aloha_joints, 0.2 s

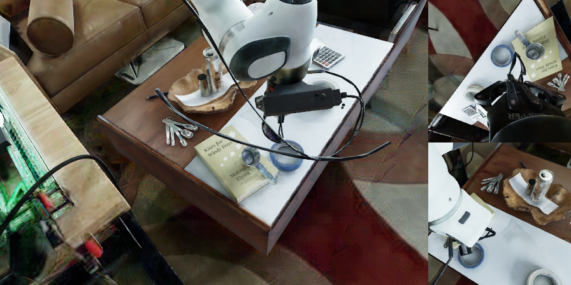R joints -43 68 16 -93 -22 161 -70, 574 -267 145, 9 8 -99, -79 61 -2, 3. Camera 158 -594 721, 33 53 -78, 76 -64 -11
[-0.745, 1.183, 0.273, -1.617, -0.377, 2.803, -1.219, 0.04]

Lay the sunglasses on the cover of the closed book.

[-0.773, 1.093, 0.293, -1.750, -0.370, 2.822, -1.204, 0.00]
